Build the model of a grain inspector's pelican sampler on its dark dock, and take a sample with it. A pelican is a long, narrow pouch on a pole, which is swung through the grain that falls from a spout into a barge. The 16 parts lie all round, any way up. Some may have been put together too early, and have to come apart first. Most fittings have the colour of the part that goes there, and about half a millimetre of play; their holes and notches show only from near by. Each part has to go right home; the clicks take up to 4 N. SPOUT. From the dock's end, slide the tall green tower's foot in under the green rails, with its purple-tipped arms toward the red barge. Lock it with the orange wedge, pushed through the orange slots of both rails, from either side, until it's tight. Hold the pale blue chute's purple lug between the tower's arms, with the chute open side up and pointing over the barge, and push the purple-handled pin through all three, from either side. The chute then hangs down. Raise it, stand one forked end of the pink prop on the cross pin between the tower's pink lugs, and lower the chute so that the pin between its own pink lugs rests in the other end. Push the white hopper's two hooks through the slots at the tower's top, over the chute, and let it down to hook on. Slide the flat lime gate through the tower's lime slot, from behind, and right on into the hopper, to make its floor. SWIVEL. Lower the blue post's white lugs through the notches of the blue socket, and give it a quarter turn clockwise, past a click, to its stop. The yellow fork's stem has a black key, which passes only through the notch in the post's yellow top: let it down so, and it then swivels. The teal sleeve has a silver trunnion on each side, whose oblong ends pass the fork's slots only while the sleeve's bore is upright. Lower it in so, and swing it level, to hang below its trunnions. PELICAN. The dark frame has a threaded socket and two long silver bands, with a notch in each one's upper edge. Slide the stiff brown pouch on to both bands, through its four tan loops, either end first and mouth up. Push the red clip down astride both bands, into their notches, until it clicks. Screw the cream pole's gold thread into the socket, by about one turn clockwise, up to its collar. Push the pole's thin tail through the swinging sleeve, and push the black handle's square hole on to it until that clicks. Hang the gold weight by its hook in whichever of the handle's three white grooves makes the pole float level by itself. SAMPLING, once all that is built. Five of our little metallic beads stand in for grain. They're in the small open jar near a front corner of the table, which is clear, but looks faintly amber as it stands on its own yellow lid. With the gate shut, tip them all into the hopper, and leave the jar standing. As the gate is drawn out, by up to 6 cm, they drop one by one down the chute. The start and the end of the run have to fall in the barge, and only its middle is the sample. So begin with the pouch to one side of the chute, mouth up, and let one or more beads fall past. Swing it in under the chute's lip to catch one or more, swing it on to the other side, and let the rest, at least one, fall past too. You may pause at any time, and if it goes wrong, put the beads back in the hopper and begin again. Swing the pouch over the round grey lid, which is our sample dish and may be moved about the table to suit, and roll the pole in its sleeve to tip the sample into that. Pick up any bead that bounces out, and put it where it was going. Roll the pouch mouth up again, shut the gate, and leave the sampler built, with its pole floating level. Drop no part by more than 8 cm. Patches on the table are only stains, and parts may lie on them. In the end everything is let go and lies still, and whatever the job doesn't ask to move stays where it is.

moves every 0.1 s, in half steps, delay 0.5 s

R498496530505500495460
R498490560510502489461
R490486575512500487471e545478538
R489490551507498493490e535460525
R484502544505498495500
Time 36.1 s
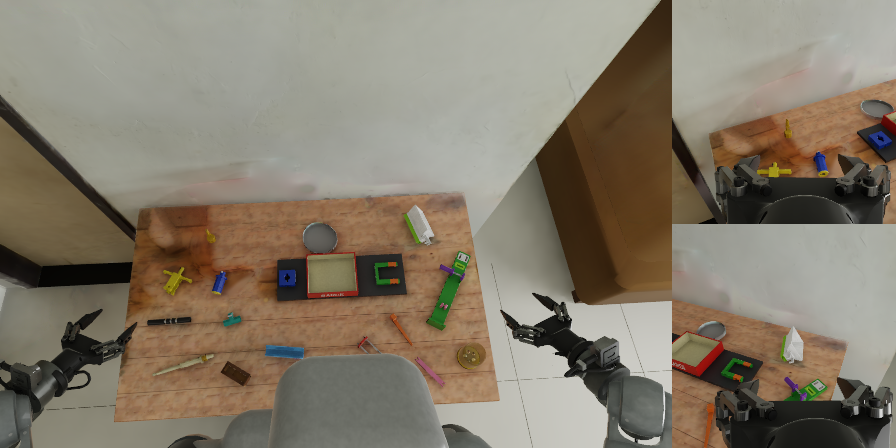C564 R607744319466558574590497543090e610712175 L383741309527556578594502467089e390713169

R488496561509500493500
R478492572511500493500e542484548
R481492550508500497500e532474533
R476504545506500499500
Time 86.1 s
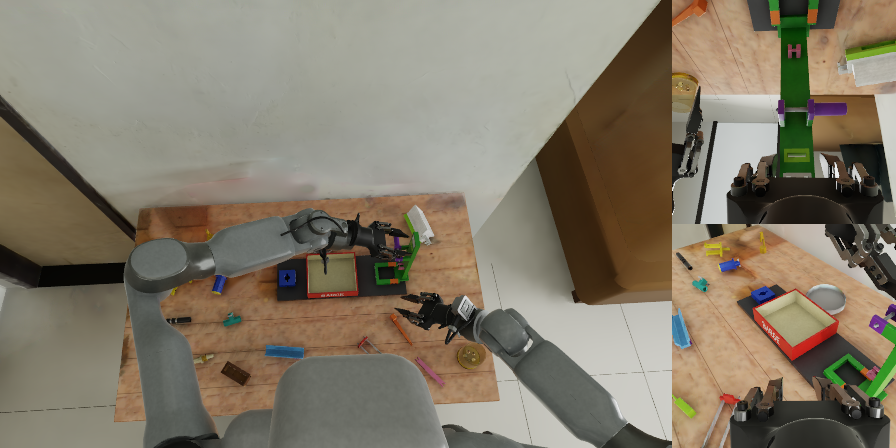C564 R545784329439570538553500585033e639700227 L553763362587550506494500600050e416694316

R513518510 L492498499
R513518512498494498500 L493498495
R513520512498492498500 L489496490
R518526517499492496500 L487494488
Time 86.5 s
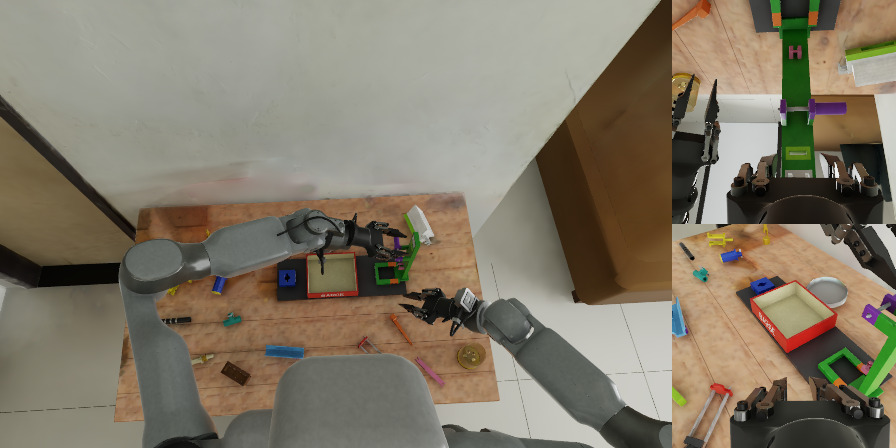C564 R548788332438571534548501588028e639698234 L551762361587550506494500600050e414693315

R516526516496492497500 L489494488
R516526516496492497500 L489496488
R518524519498492498500 L489496488
R516524516499492496500 L487496490
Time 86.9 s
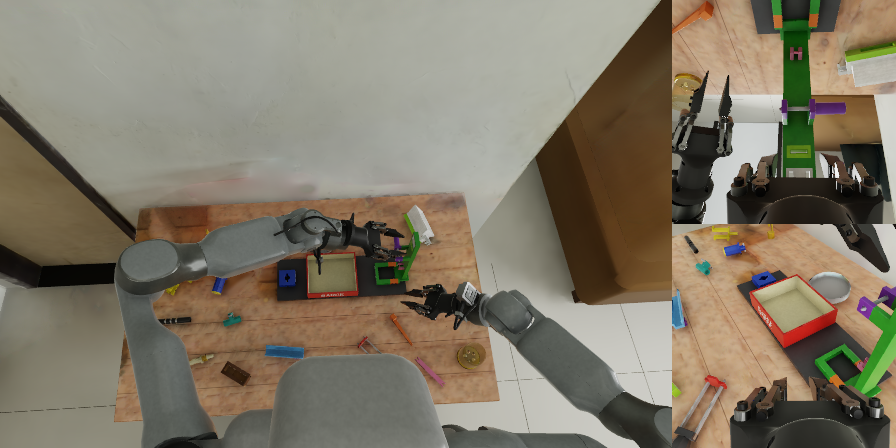C564 R550791335437572530544501590028e639697240 L550761361587550505494500600050e413692315

R513518510497494495500 L493496493
R511516512498492498500 L493496491
R512518518498492498500 L491496489
R515524520499490496500 L488496486
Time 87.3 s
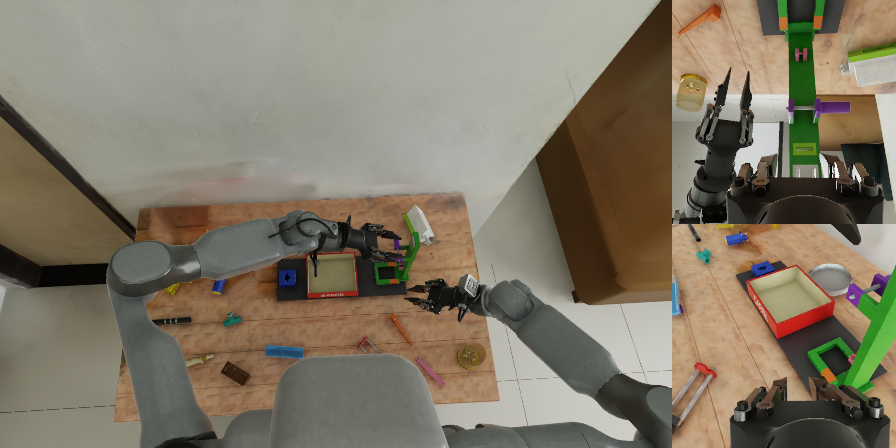C564 R553795339436573526539501592027e639695247 L547760359587550505494500600050e410691313

R514522518499490496500 L488494486
R516522518497490495500 L488494486
R516522518499490496500 L490494486
R513520520499490496500 L489496488
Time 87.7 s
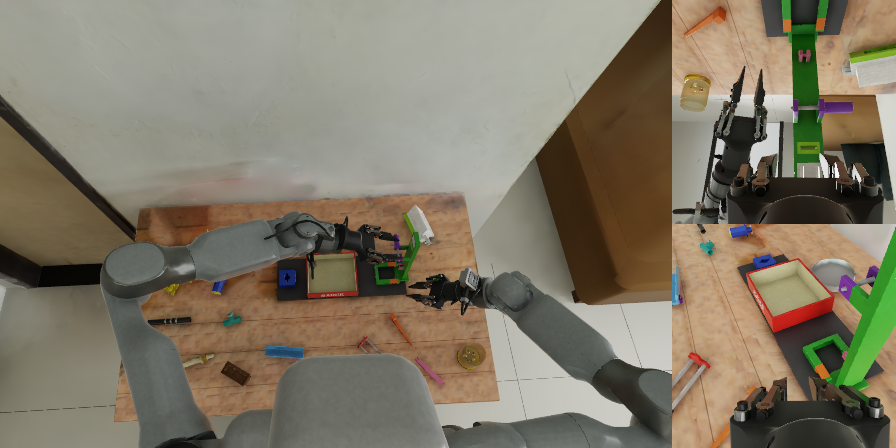C564 R555798342436574522534501594027e638694254 L546759357587550505494500600050e408690312

R512520518499488496500 L488496486
R511520522499488496500 L486494484
R511520524499488496500 L486494482
R511520524499488496500 L486494482
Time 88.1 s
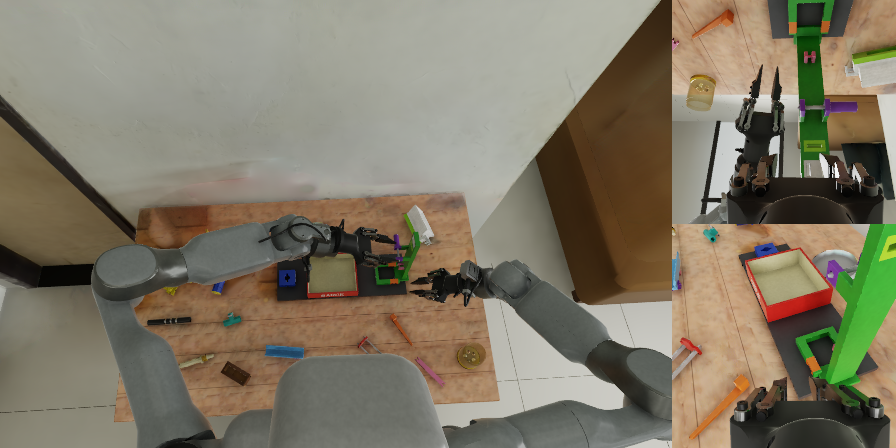C564 R558802346437575517527501596027e636693262 L543758355587550505494500600050e405689311

R511518526499486494500 L486494484
R509514521501490496500 L490494486
R505512521501490496500e484508530 L490494486
R506514517499488496500 L486494484
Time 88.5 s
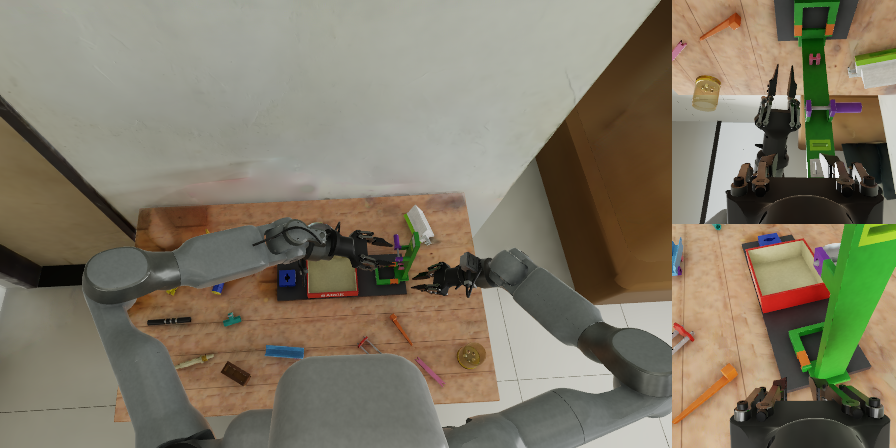C564 R560805350437577512520501598027e633692271 L541757352587550506494500600050e402688309

R503512523501488496500 L486494486
R505510521501490496500 L488496486
R504510517501490496500 L490496486
R504510515501490496500 L489496488
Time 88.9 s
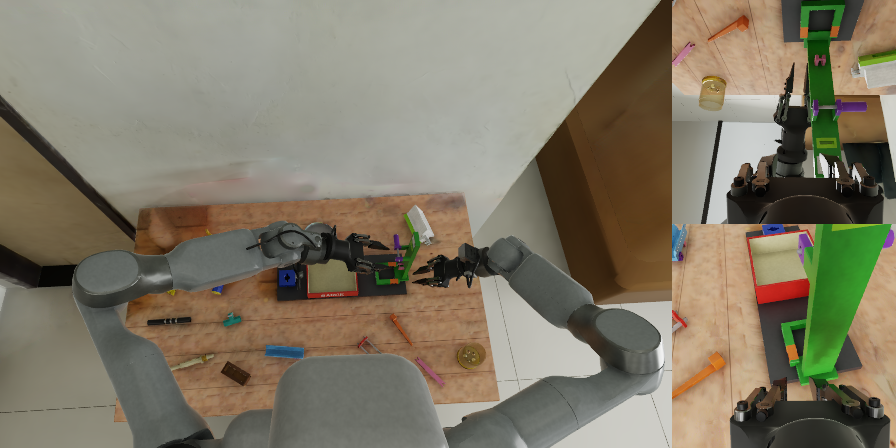C564 R561808354438578507512501599027e630692279 L538755349587550505494500600050e398687307

R504508515501492496500 L491496489
R503506508 L495498493
R499504506500496498500 L495498493
R497504504 L495498493
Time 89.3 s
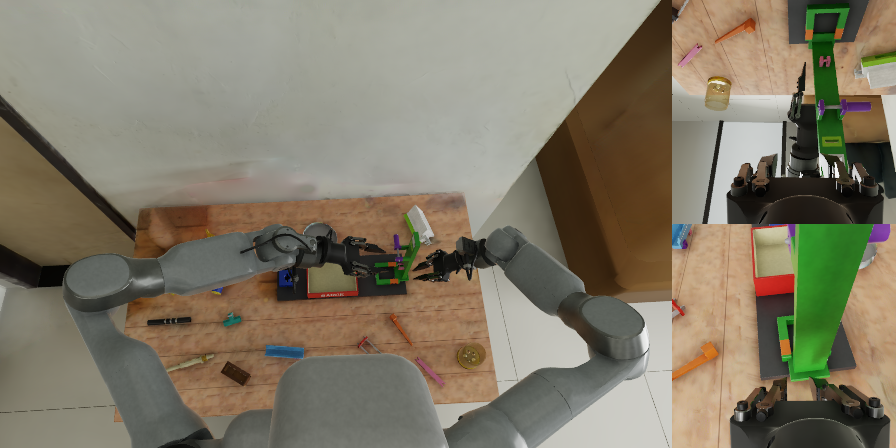C564 R562810358440580502504500600027e626693285 L536754347587550505494500600050e396686305

R495504503 L493498493
R496504501500496500500 L493498493
R495504503 L493498493
R497502506 L493498493
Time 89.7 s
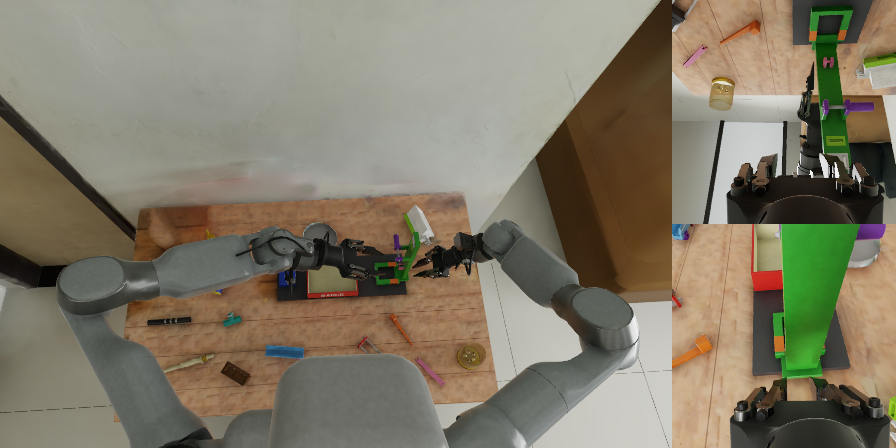C564 R562811360441581500499500600027e624694288 L534753345587550505494500600050e394685304

R495502503500498498500 L493498493
R495502503 L493498493
R495502503500496498500 L493498491
R495502505 L493498493
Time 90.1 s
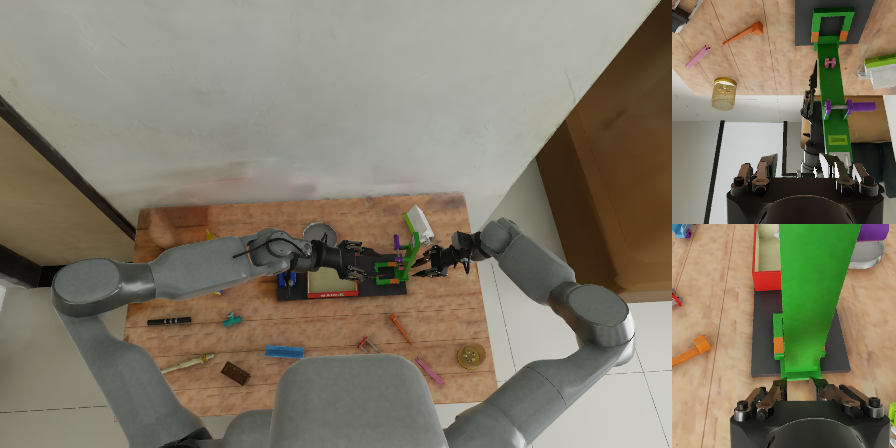C564 R561811361441581499497500600027e623694290 L533753344587550505494500600050e392685302

R495502505 L495498493
R495504503500498500500 L495498493
L497498495
hold
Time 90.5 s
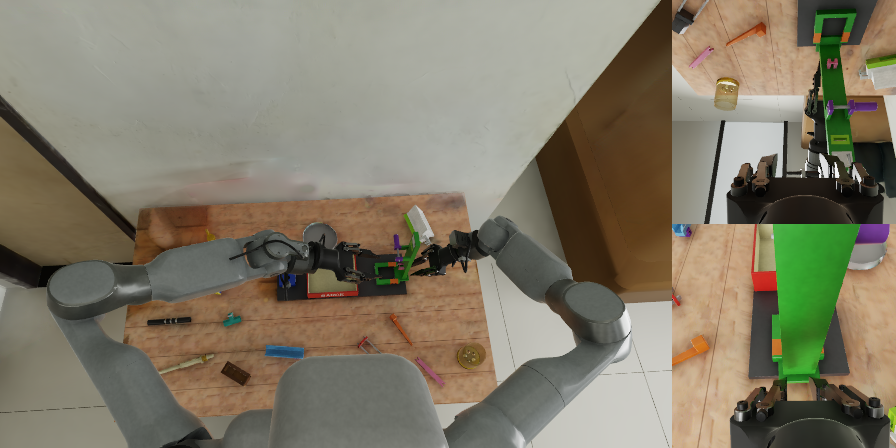C564 R560811361442581498496500600027e622694291 L532752342587550505494500600050e391684301

hold
hold
hold
hold
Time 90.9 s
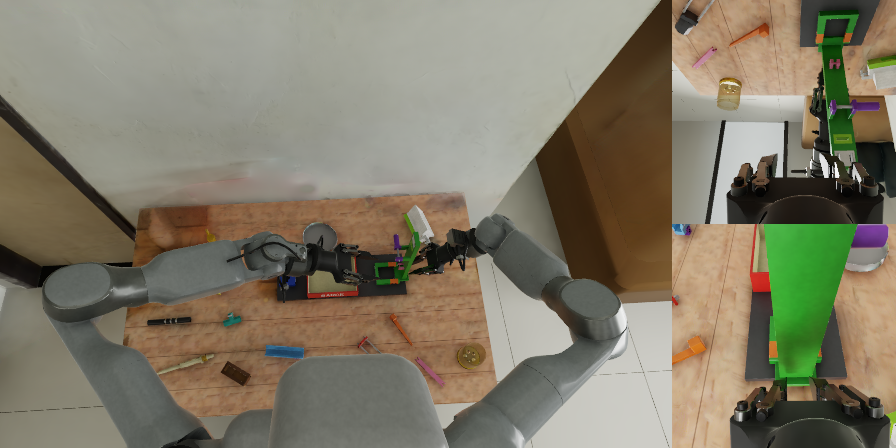C564 R559812362442581497494499600027e621694293 L531751341587550505494500600050e390684300

hold
R496500499
R492500499
R488500498
R488498500
R488498500
R488498502
R488498500
R488498500
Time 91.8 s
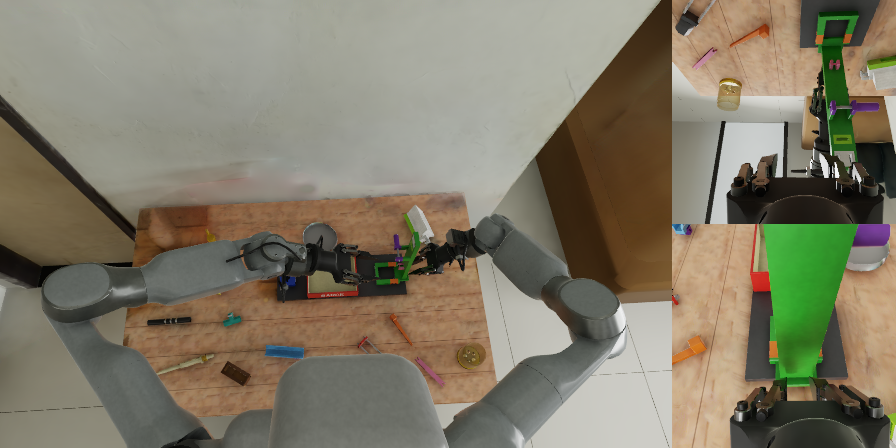C564 R558812362442582497494500600027e620694293 L531751341587550505494500600050e390684300

R488498502
R486496502
R486496502
R488496502
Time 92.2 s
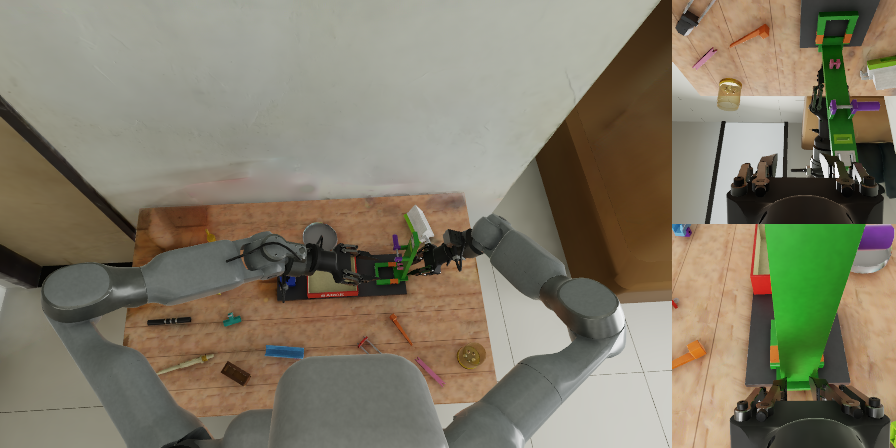C564 R556812362442582497494500600027e620694293 L531751341587550505494500600050e390684300

R488496502
R486496502
R486496502
R488496502
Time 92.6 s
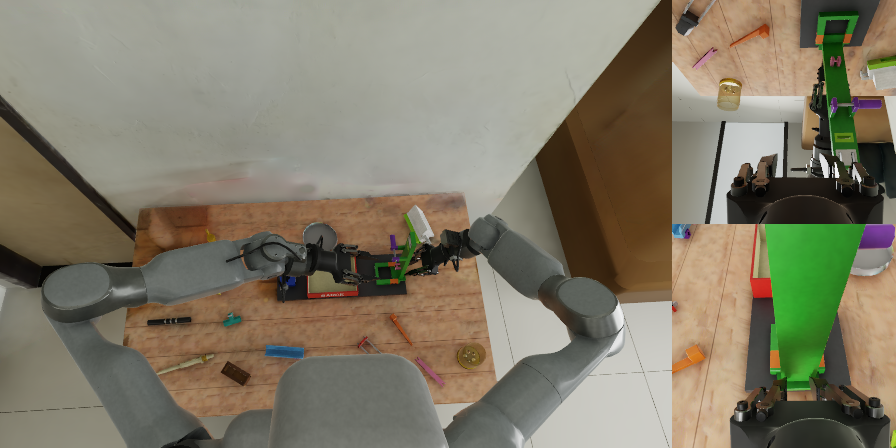C564 R555812362442582497494500600027e620694294 L531751341587550505494500600050e390684300

R488496502500500498500
R486496502
R486496502
R488498502
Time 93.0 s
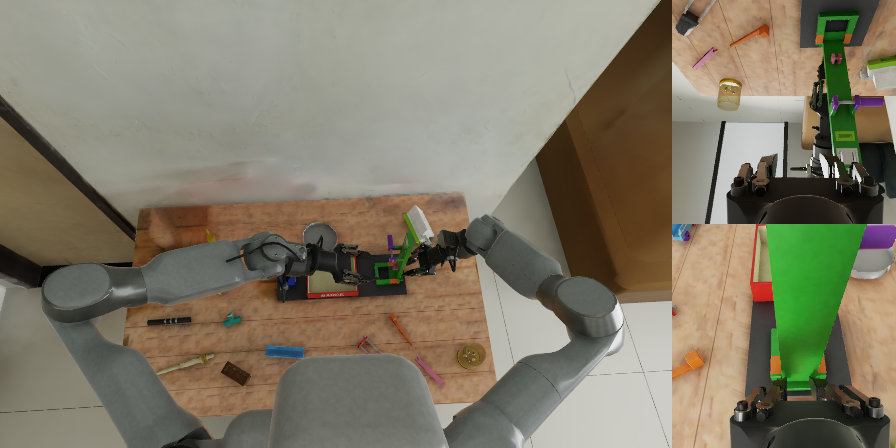C564 R553812361442582497494500600027e619694294 L531751341587550505494500600050e390684300

R490498503
R488498502
R486496502
R486496500
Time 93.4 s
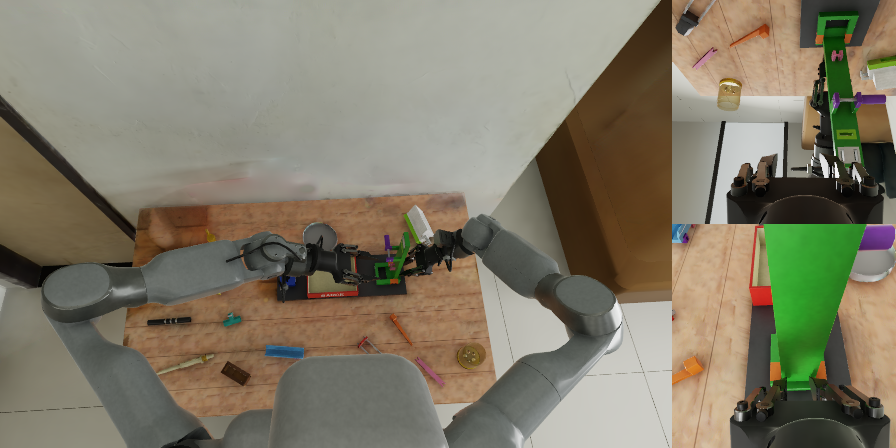C564 R551812361443582496494500600027e619694295 L531751341587550505494500600050e390684300

R486496500
R488498502
R486496502
R488496502
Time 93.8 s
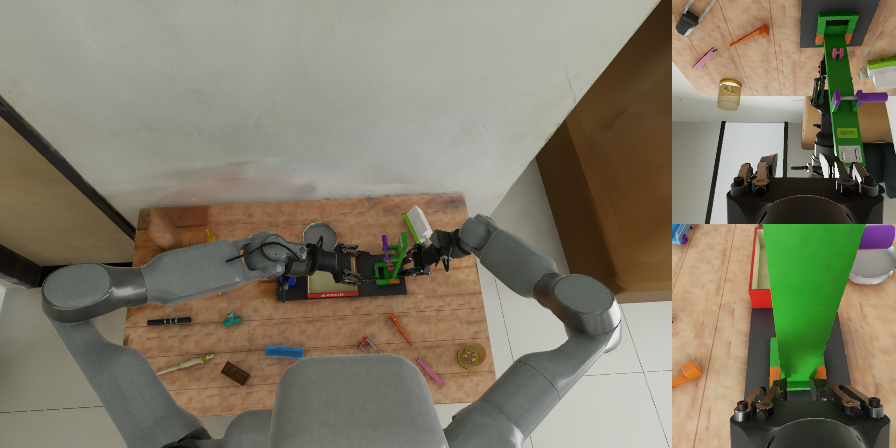C564 R549812361443582496494500600027e619694295 L531751341587550505494500600050e390684300

R488496502
R488498502
R486498502
R488498500
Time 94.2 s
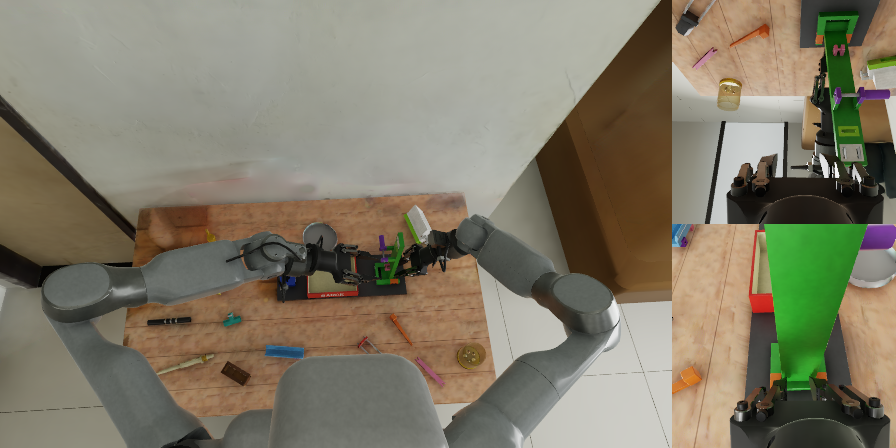C564 R547812361443582496494500600027e618694296 L531751341587550505494500600050e390684300

R492496501
R494496501
R494496501
R494496501
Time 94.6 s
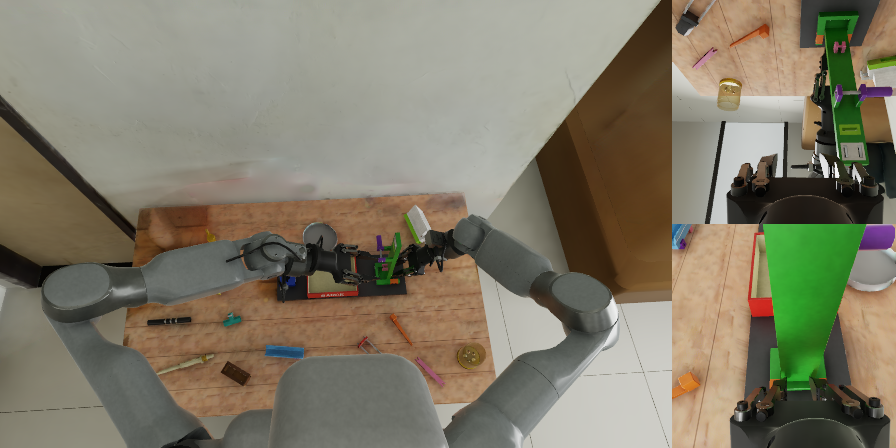C564 R545812361443582497494500600027e618694296 L531751341587550505494500600050e390684300

R494496501
R500500500
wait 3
R504488501 L488498496
R510478501 L477494493
R516472502 L471494492500500502500
R520472505 L473494490
R522472503 L473494490500502502500
R522472503 L471494492
